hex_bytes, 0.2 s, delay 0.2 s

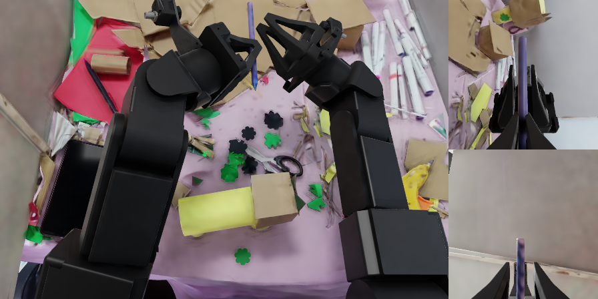R 79 432 375, -81 -34 48, -39 92 -1, 20. L 52 419 324, 69 33 64, 42 -91 1, 6. Camera 657, 3 92 38, 100 -3 0

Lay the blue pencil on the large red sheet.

8957497655CF88B6539627FC7FE80880980080FFC0
